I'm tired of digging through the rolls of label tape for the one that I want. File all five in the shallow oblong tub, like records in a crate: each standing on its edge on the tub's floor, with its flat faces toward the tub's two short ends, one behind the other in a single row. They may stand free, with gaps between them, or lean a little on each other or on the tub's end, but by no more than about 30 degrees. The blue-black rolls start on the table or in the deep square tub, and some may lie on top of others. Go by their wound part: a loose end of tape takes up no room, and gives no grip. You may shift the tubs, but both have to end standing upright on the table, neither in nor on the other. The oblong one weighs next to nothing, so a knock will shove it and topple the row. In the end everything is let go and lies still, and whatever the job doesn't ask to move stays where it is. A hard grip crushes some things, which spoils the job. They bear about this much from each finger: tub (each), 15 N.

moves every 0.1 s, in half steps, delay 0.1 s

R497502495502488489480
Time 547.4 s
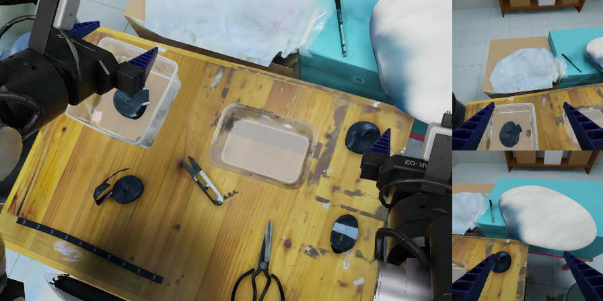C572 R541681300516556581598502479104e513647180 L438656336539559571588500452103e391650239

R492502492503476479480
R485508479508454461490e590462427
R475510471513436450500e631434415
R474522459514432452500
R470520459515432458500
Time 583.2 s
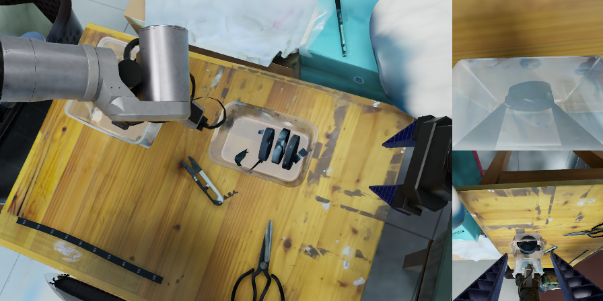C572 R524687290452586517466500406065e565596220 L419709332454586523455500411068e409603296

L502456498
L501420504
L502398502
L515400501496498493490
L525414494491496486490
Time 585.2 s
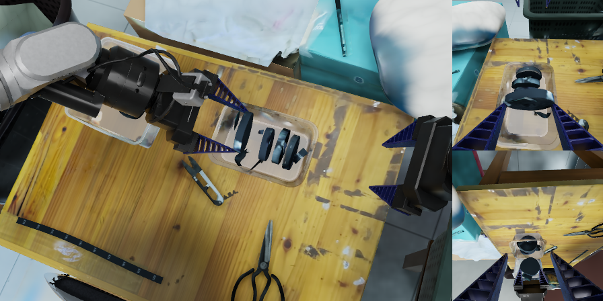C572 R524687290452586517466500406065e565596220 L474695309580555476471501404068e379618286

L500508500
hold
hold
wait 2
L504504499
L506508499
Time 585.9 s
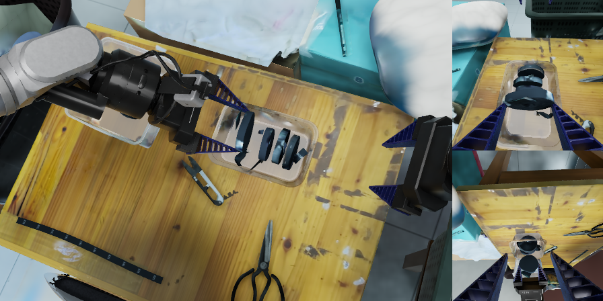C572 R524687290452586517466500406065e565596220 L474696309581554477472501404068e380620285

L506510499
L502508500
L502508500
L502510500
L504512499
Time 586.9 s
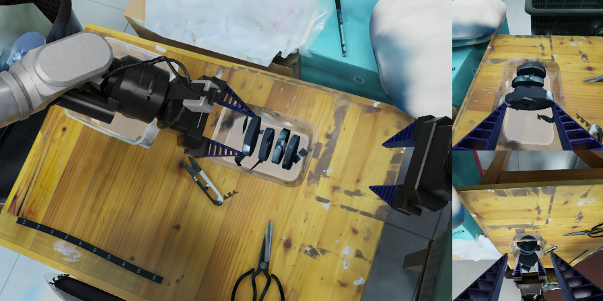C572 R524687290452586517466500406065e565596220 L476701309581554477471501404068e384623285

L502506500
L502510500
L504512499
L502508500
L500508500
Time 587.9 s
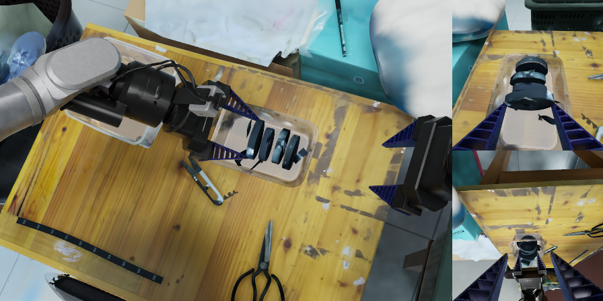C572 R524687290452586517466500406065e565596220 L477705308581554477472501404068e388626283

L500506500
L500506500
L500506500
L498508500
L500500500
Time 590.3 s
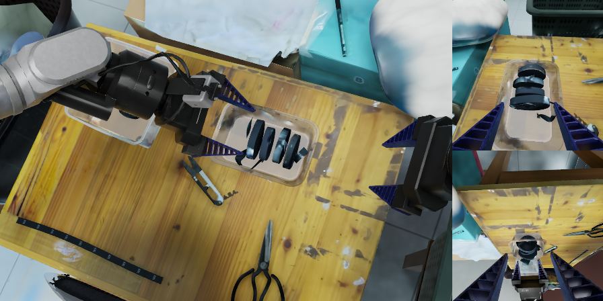C572 R524687290452586517466500406065e565596220 L475696310578558477472500404075e382618287

L420476526519514559500
L402490536525514568500
L396494538526512572500
L392496540527510574500
L395498542529508573500
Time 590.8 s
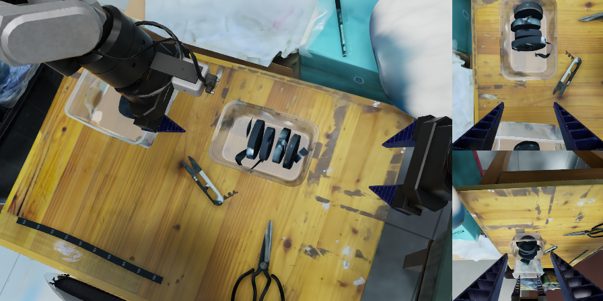C572 R524687290452586517466500406065e565596220 L447691320523597490464499407075e385591298

L396498540530510571500
L394498540530510571500
L407498535528508561500
L423498532526508552500
L453502519515506531500
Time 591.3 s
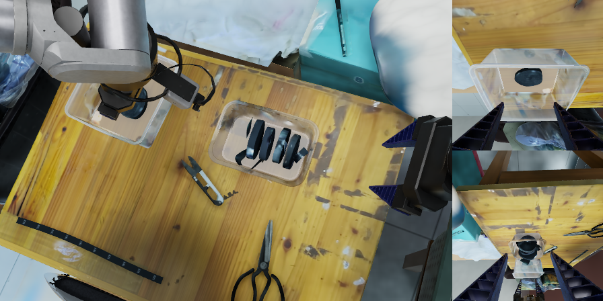C572 R524687290452586517466500406065e565596220 L424691330469594514459500409075e400585300

L481508508505504513500e503526497
L493510506e491528498
L501518494
L502512498
L502504498
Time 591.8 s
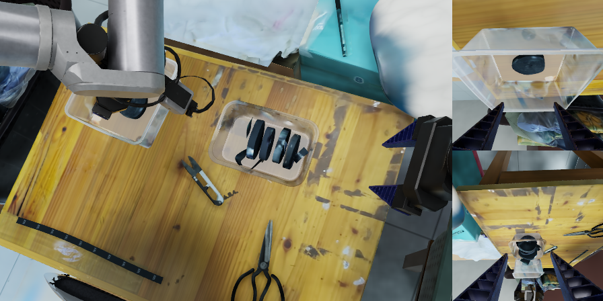C572 R524687290452586517466500406065e565596220 L419693331459589519457500410075e403591300

hold
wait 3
L502516500
L502532500
L502548498
L502554500
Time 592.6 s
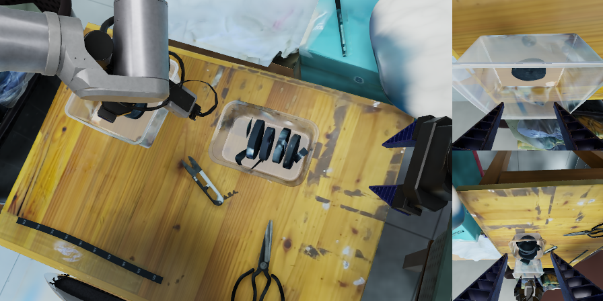C572 R524687290452586517466500406065e565596220 L420697331460589520456500410075e404594299

L500556498
L498554500e507552486
L498544500e503546485
L499536494
L500524498
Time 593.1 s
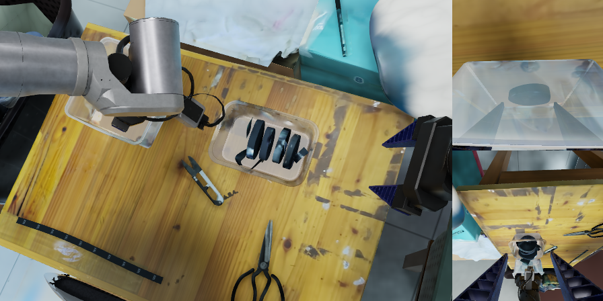C572 R524687290452586517466500406065e565596220 L420710331459589520456500410075e408604296

L500514500
L500506500502500500460
L500504500502500500460
L498502498500500500460
L498502498498500500460
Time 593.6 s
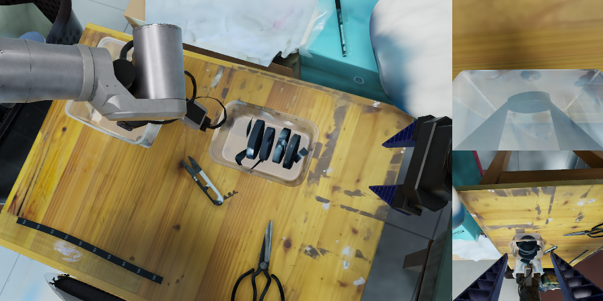C572 R524687290452586517466500406065e565596220 L420712332459589520457501410062e408606296

L498502498498500500460
L500476498
L500450498
L503412503
L504388501
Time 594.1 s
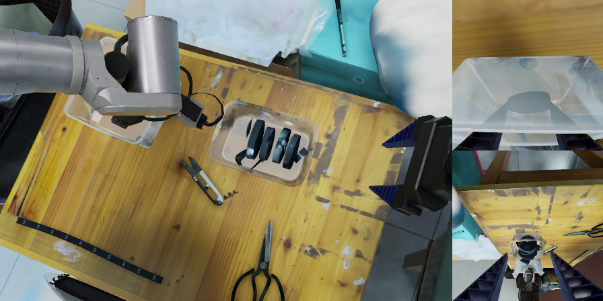C572 R524687290452586517466500406065e565596220 L419703331459589519457500410062e404600297

L522394497495498487490
L537414490487496476490
L561452478476494456490
L584482471468490441490e442472499
L587496466469490435490e439494493
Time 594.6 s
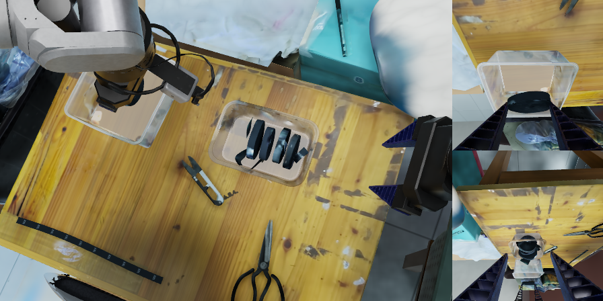C572 R524687290452586517466500406065e565596220 L430686326482598504460497408062e393587300

L588496472473492432490
L585498467472492430490
L588498470476490430490
L584506471480488429490
L583514469482486428490
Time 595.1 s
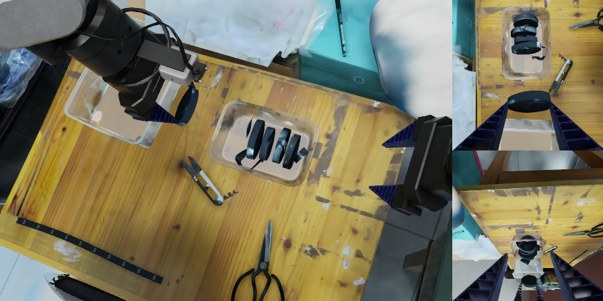C572 R524687290452586517466500406065e565596220 L458685316552583479465499406062e378597294

L570540472484482438490
L562560476484482446490
L534558486489488468490
L510550500495492487490
L504522507
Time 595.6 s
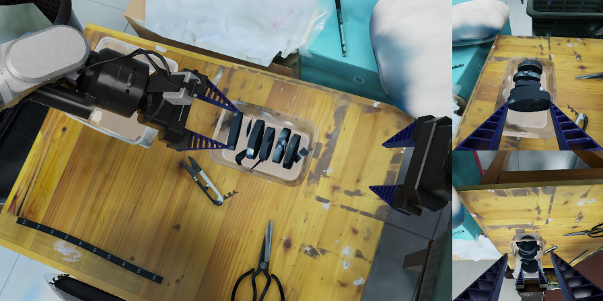C572 R524687290452586517466500406065e565596220 L471697311582554479474501403062e376619285

L502506502
L501498504
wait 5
L502504500
L504508499
L504510499
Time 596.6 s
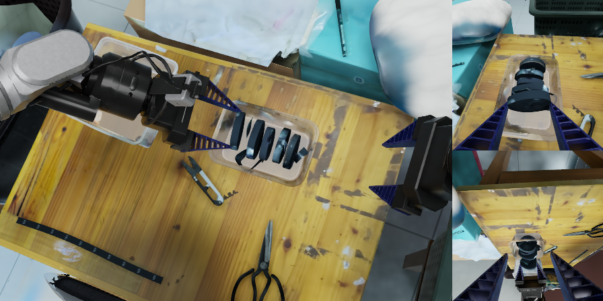C572 R524687290452586517466500406065e565596220 L471698311582553479475501403062e378622284

L504510501
L504510501
L504510501
L504510499
L504510499
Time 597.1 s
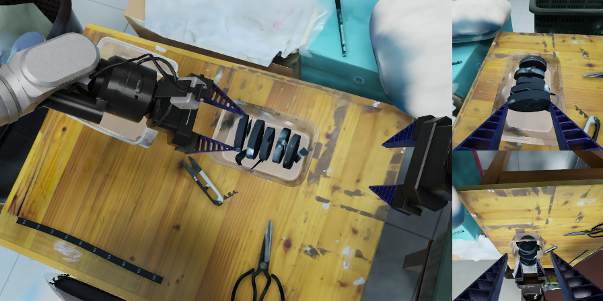C572 R524687290452586517466500406065e565596220 L472701310582553479475501403062e381624283

L502510502
L502512502
L504512501
L504510499
L500510500
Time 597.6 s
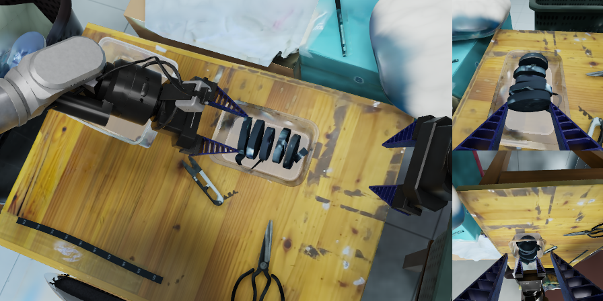C572 R524687290452586517466500406065e565596220 L473704310582553479475501403062e383625283

L500510502
L500510500
L500508500
L498508500
L498508500
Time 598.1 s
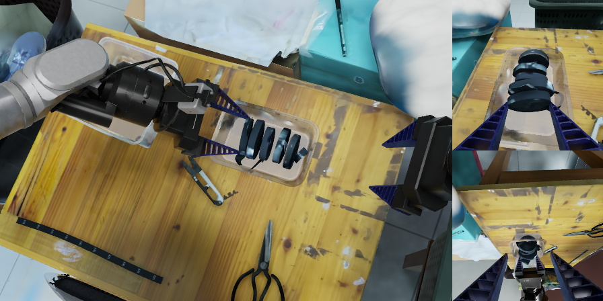C572 R524687290452586517466500406065e565596220 L473706310582553479475501403062e385627282

L500508500
L500500500
L500500500
hold
hold
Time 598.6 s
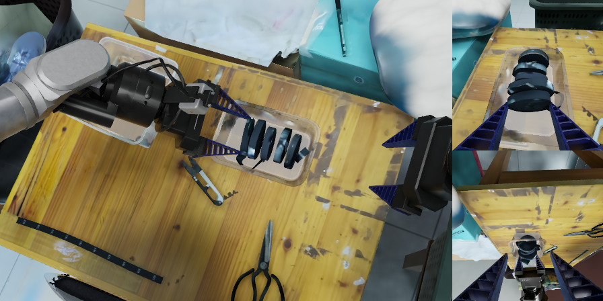C572 R524687290452586517466500406065e565596220 L474706310582553479475501403062e386627282

hold
L498502500500500500514
L498502500500500500507
L498500500500500500505
hold
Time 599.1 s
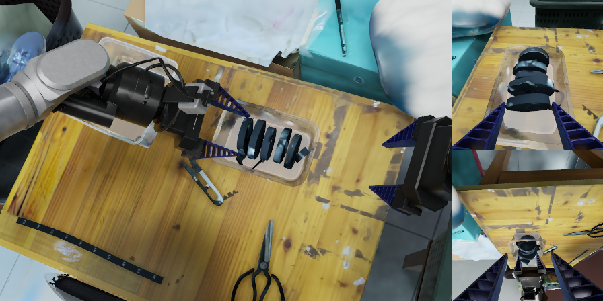C572 R524687290452586517466500406065e565596220 L473706311582553479475501403069e386627282

hold
hold
L498480500
L496460501
L481434506
L469418509
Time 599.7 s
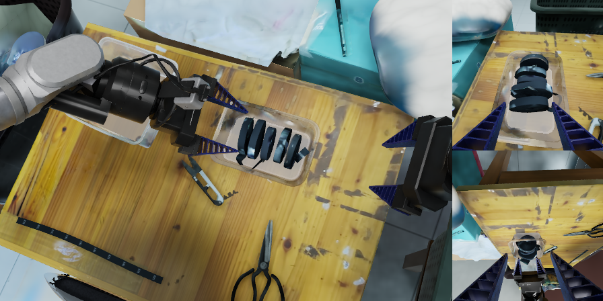C572 R524687290452586517466500406065e565596220 L472698311582553479475500403069e380623283

L454430516
L449444518
L458474515
L474494510
L488500503
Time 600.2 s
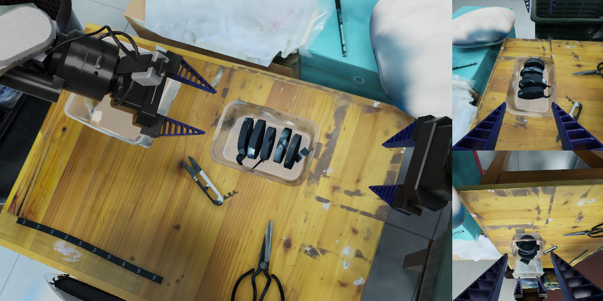C572 R524687290452586517466500406065e565596220 L462687315582553479475501403069e370615285

L493500504
hold
hold
hold
hold
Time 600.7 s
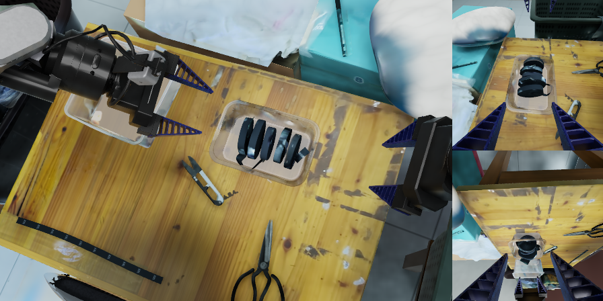C572 R524687290452586517466500406065e565596220 L461687315582553479475501403069e369615284

hold
hold
hold
hold
hold
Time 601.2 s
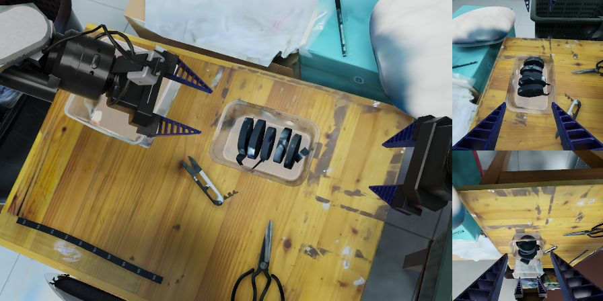C572 R524687290452586517466500406065e565596220 L460687315582553479475501403069e369615284

hold
hold
hold
hold
hold
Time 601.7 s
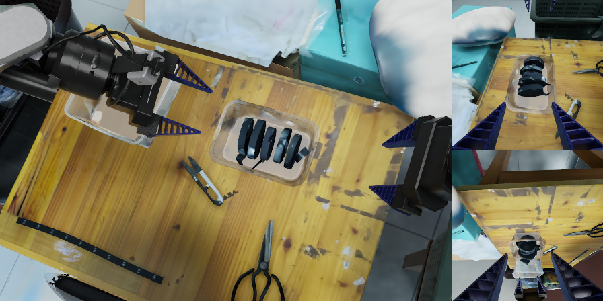C572 R524687290452586517466500406065e565596220 L460687315582553479475501403069e369615284

done
